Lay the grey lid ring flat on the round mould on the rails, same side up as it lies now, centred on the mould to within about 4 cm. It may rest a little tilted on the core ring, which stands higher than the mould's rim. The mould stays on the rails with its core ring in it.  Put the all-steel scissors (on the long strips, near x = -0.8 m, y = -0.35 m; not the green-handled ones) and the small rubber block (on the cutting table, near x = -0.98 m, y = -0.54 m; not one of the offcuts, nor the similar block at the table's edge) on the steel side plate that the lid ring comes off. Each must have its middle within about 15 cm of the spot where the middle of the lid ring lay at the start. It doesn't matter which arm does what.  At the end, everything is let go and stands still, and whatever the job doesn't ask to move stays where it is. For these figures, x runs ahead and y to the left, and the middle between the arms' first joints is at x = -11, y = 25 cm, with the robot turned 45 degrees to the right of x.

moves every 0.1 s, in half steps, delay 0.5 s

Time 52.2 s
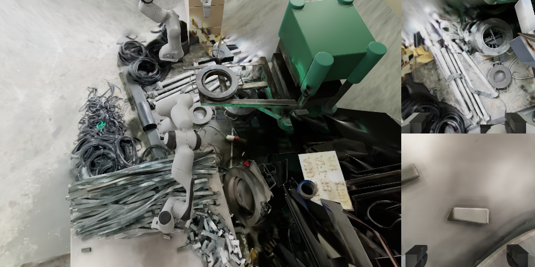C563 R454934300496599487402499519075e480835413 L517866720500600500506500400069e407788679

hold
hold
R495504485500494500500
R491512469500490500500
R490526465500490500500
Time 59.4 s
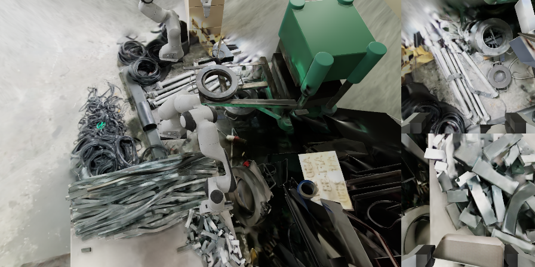C563 R536911329504599490402502478060e505811438 L517866720500600500506500400069e407788679

R657474693506466501500e521476569
R705466796506450501500e528472599
R634472721506464503500e515476574
R663462830506448503500e517472604
R602468740504464502500e506474575
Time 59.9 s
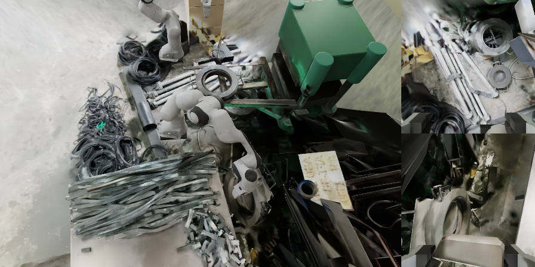C563 R583910361507600495412504452060e516809451 L517866720500600500506500400069e407788679

R617458852502448502500e505470607
R569464752502464502500e496474576
R565454863502448502500e491470606
R530462758500464502500e486474575
R511452861500448502500e477470602
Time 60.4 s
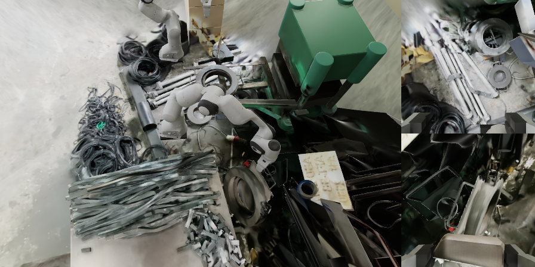C563 R620907411508600501432506427060e523807467 L517866720500600500506500400069e407788679

R492460755500464502500e477474570
R460450850498448502500e466470595
R457460743498464502500e469474565
R418448827498452500500e457470586
R429458726498466500500e462474558
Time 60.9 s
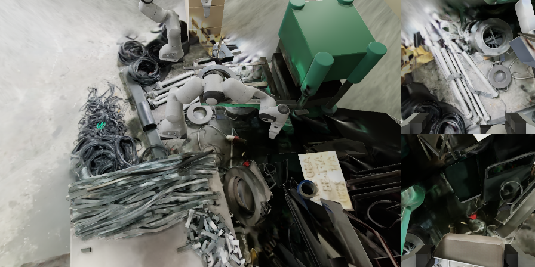C563 R637902472508600504459507409060e524805485 L517866720500600500506500400069e407788679

R383448796496454498500e448472575
R405460699496468500500e459474550
R359450757496458498500e445472565
R390460672496470498500e456476542
R347452716496462496500e442474552
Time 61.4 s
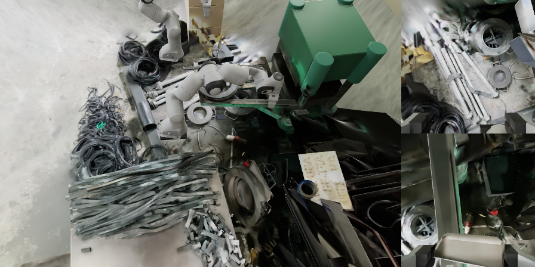C563 R633897531507599507489508401060e521802502 L517866720500600500506500400069e407788679

R309448734496456496500e434472556
R343456675496468498500e444474538
R328454667496468496500e440474538
R339456638496470496500e443474528
R349460615498472496500e448476521
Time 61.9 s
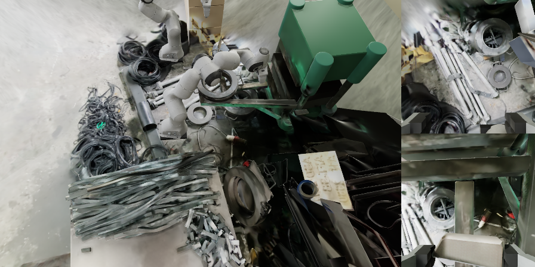C563 R614890579507599509517508402060e515800515 L517866720500600500506500400069e407788679

R381468580498480496500e456478514
R426476535496490498500e470482501
R464484500
R486488484
R488490483
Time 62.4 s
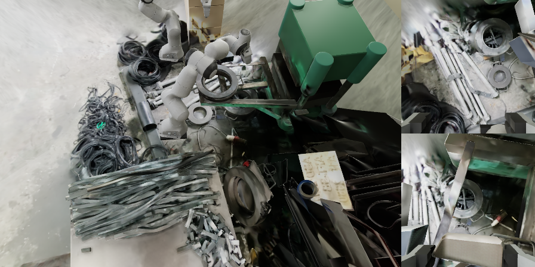C563 R584884617507599511541508409060e506798524 L517866720500600500506500400069e407788679

R487490485
R485490488
R485490490
R488494495
R492498497
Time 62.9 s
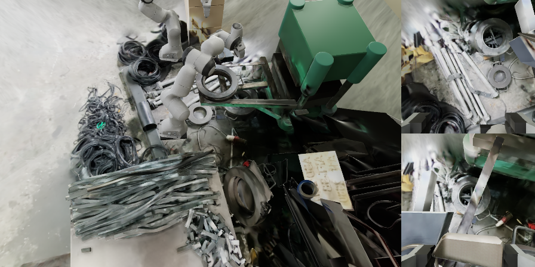C563 R574882626507599512548507412060e503798527 L517866720500600500506500400069e407788679

hold
hold
R504502502
R504502504
R504502504
